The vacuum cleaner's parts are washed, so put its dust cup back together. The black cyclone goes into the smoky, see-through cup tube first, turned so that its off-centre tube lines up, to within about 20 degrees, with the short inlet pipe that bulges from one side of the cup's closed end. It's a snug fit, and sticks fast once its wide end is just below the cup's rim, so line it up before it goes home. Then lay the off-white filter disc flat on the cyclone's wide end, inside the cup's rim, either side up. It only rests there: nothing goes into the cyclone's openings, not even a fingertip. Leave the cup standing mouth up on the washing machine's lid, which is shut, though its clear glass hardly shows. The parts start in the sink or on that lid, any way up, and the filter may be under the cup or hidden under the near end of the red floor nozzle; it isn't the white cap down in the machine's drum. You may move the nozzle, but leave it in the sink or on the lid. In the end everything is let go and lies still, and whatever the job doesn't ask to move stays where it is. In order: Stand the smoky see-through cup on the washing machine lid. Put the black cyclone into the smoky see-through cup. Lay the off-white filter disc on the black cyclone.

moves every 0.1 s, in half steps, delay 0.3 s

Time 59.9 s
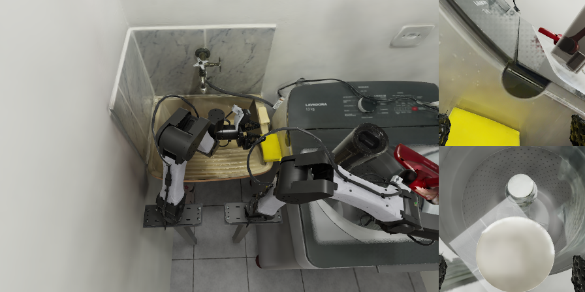C562 R621688306531580552580508440093 L542692369599508507510457410089

R511516501
R509516502
R510514499
R508512500
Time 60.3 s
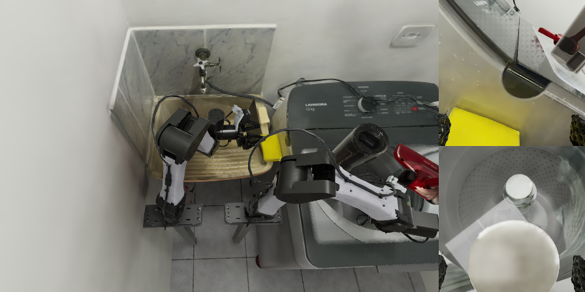C562 R622692307533579552580506440093 L542692369599508507510457410089

R508514500
R508514500
R506512499
R505508497
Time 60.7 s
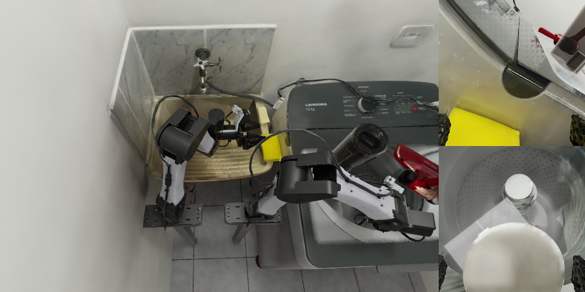C562 R623694308533579552580506440093 L542692369599508507510457410089

R503504495
R503504495
R501504496
R501504496
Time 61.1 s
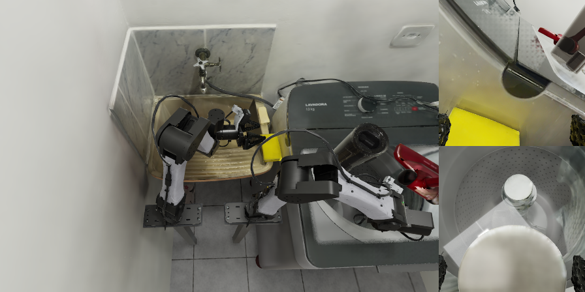C562 R624695308534578552580505440093 L542692369599508507510457410089

R501504496
R501504496
R501504496
R501504496
R500504498
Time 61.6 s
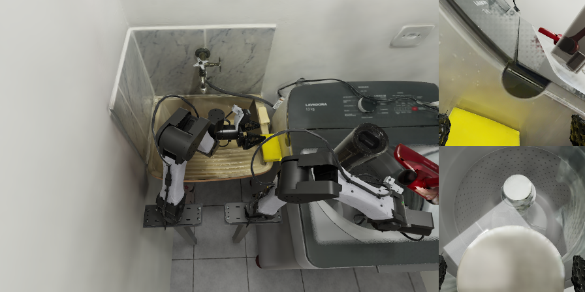C562 R624695308534578552579506439093 L542692369599508507510457410089

R500502498
R500504498
R500502498
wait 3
R500502498498498500460
R500502498500498500460
R500502498500498500478
R500502500500498500482
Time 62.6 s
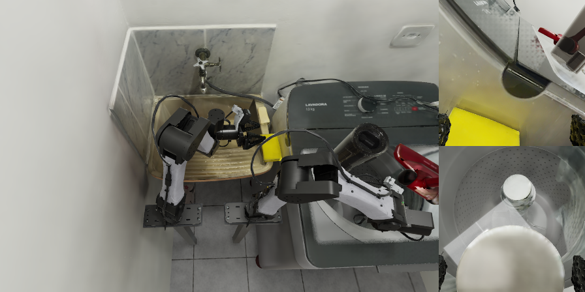C562 R624695308534579552579506439083 L542692369599508507510457410089

R500502498500498500482
R500502498498498500482
hold
hold
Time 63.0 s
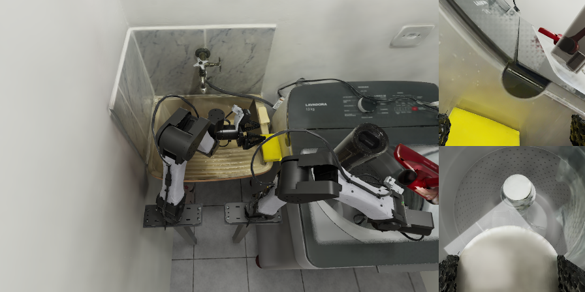C562 R624695308534579552579506439071 L542692369599508507510457410089

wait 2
R500476500
R500452500500500500490
R501424498500506498490
R504396499499510496490
R502366500500518494490
R498344500499526490490
R493322506501532487490
R486360510504524491490
